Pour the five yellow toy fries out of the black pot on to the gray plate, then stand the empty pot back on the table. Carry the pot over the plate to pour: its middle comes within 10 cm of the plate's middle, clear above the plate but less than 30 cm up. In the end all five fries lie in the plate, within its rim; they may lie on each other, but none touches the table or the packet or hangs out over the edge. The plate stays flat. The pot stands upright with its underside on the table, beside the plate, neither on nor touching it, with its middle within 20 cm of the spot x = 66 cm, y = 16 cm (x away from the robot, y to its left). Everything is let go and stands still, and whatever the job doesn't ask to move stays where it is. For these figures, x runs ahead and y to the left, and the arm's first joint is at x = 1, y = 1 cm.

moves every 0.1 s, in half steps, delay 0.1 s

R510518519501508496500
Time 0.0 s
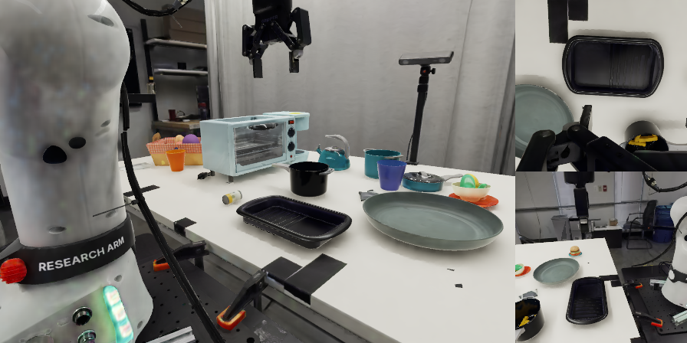C515 R512496397502600498427503568088e429411313

R520536538505516491500
R530556557506524487488
R534568565506530484488
R538572566506532484491
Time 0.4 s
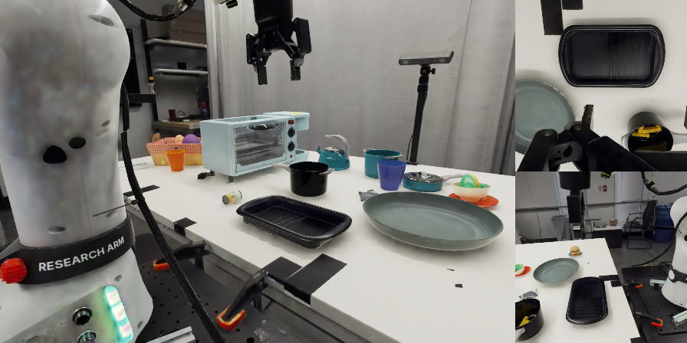C515 R515501404507600501433504574076e432410316

R542572565504534483493
R545570562506536481493
R543566558506534481494
R543566558506536481493
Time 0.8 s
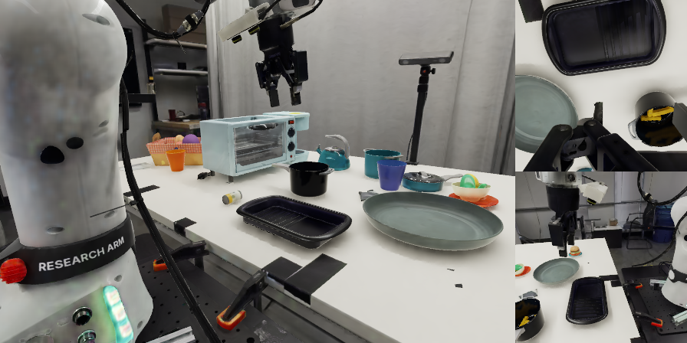C515 R520512414516599503447506584069e437408325

R542566559507538480492
R538560554507534482494
R537562555507536482493
R540564558508538481493
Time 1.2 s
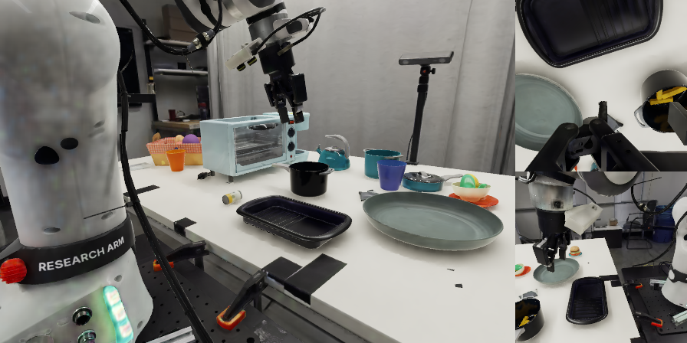C515 R524520421525597503461508592060e443408333

R537552550509532484495
R537556555510534482500
R538554554510536482500
R535546548509532484500
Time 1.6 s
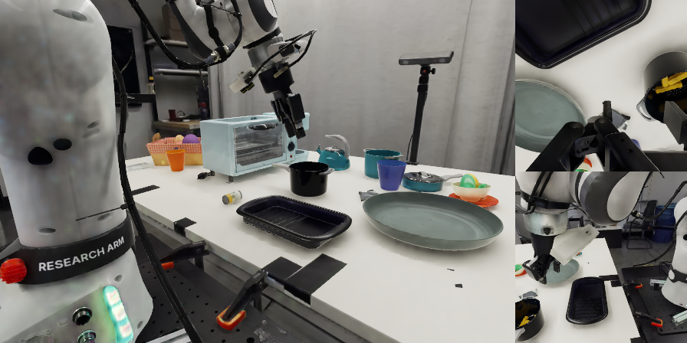C515 R528530428536593501479507598054e451409342

R531544547509530487500
R529538543510528488500
R527532539509526489500
R524526534508522491500
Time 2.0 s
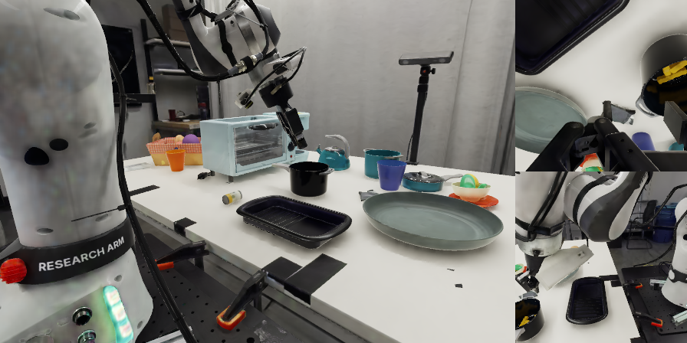C515 R530537433542591499493504600054e458410348

R521520528505518491500
R520516522504516493500
R519512518502514491500
R515512516502514491500
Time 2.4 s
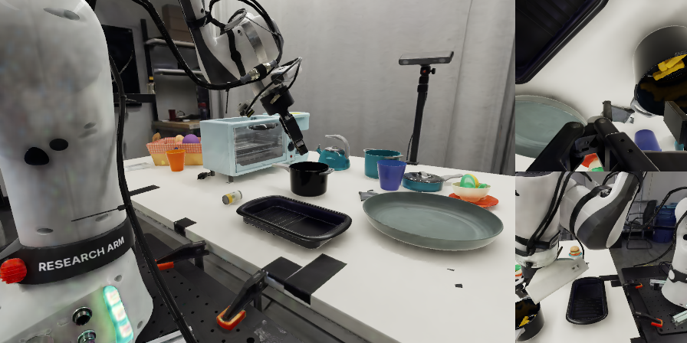C515 R532540436544590499501501600054e463412352

R515512516501514490500
R514512514499514492500
R511506512498512493500
R509502511500508494500
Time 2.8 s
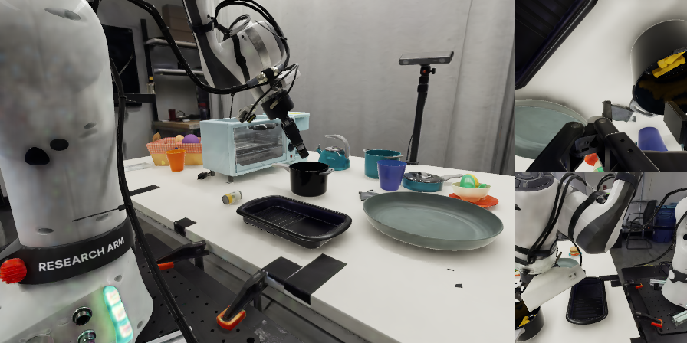C515 R533542437546589498506500600054e466413353

R508498509498506496500
R508496506
R506494505
R506494505
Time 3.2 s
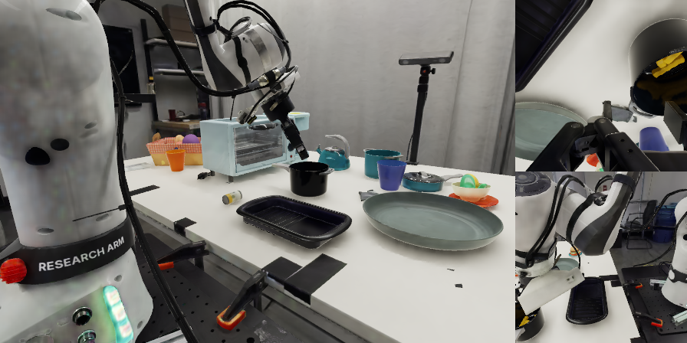C515 R534543437547588497508499600054e467413354

R505496504
R503498503
hold
hold
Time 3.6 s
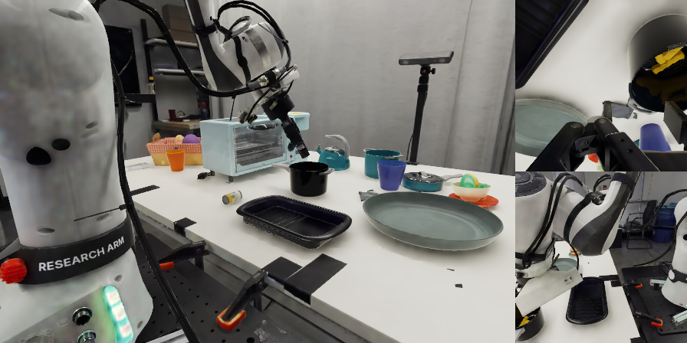C515 R534542438548588496509500600054e467414355

hold
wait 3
R510514501501498490500
R518528500500498482500
R520544501498500475500
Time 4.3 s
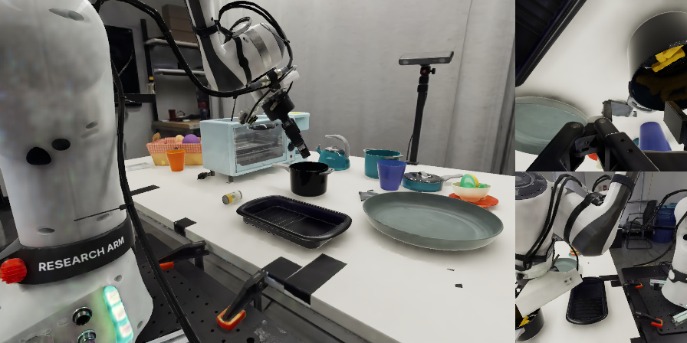C515 R536543438552585496508500600054e468414356

R517552501498502477500
R515550505498502480500
R513542506499500483500
R510528506499500489500
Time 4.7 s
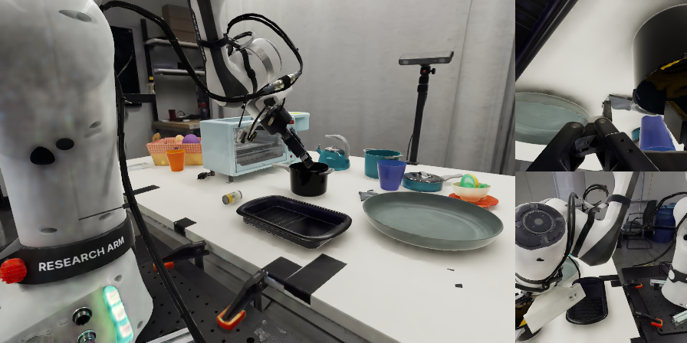C515 R537549438561579495508500600054e471417360

R507524504499500492500
R505520504
R504520501
R503522500500500497500
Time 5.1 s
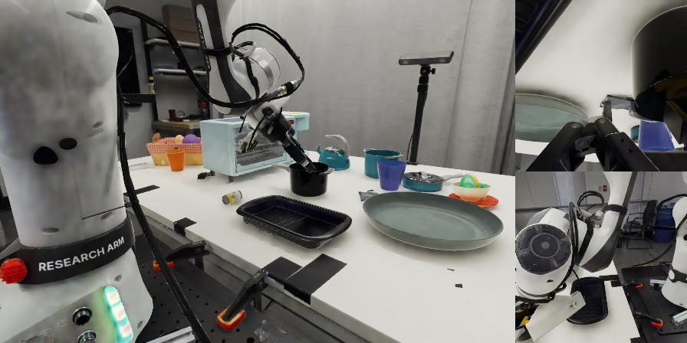C515 R539552439565576495508500600054e474419363

R501524498
R500522497500500497500
R498516499498500499460
R498510499498500499460
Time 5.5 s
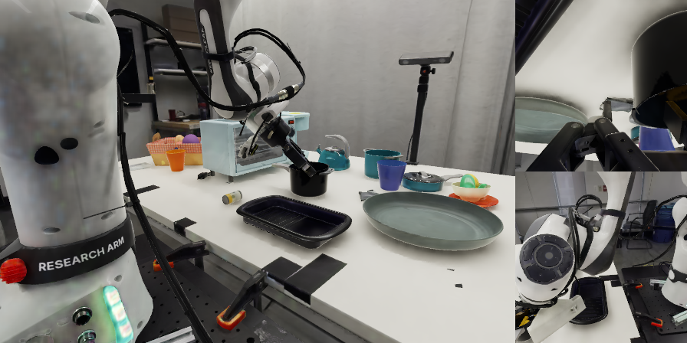C515 R539555439567574494509500600051e475420364

R498506499500500500460
R498504499500498500460
R500506497499498502469
R498506496499498502480
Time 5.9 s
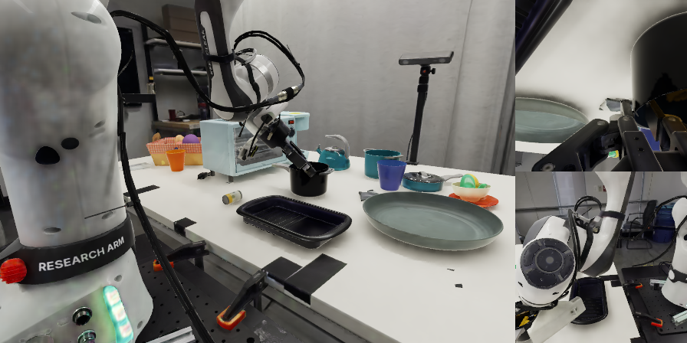C515 R539555439567574494509500600010e475420365

R497506497500500503490
R496504499
R496504499
R496504499
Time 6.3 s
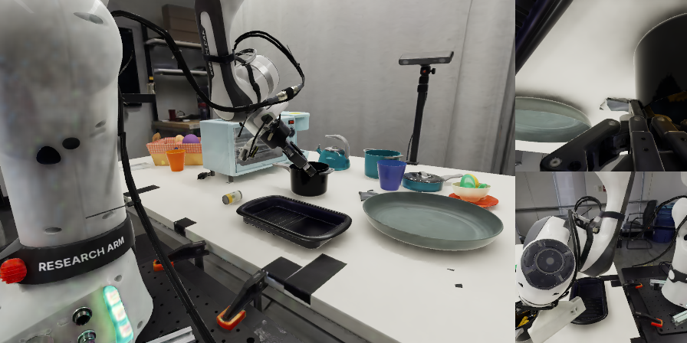C515 R539555439567574494509500600004e475421365

R496504499
R496504499
R496504499
R496504499
R496504499
R496504499
R494504498
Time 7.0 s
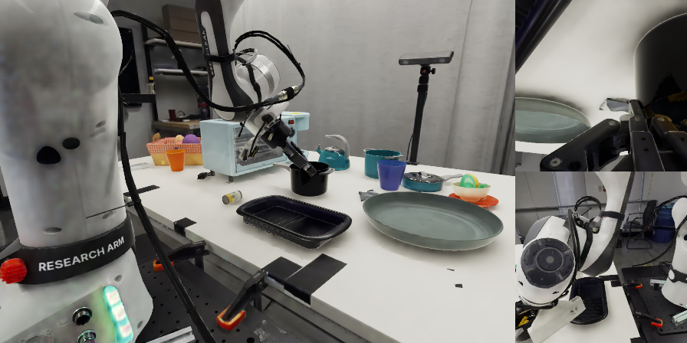C515 R539555439567574495509499600004e475420365

R494504498
R494504498
R494504498
R494504498
R496504499
R496504499
R496504499
R496504499
R497504497
R497504497
R497484495497498503496
R498466493498498506496
R512434476498498514496
R529402459500498518496
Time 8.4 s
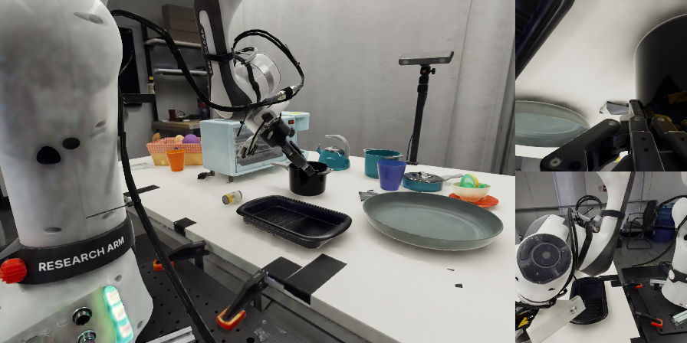C515 R538555439564577494509500600004e474420364

R551388443500498518496
R563384433501498514496
R548412444
R528440458
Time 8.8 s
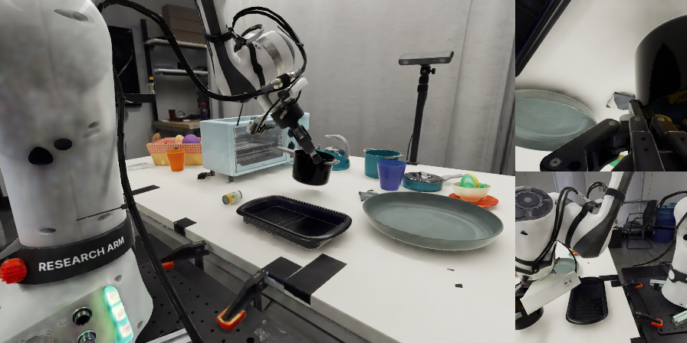C515 R544543433552585496509499600004e470415356

R509464474497498495496
R503476484497498495496
R506478487497498495496
R510476488497500495496
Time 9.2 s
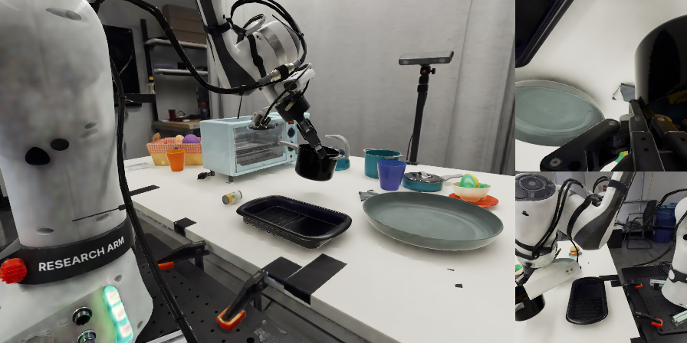C515 R544542431552586496508499600004e468413353

R511474491498500493496
R509480489497500495496
R506486490
R505494491
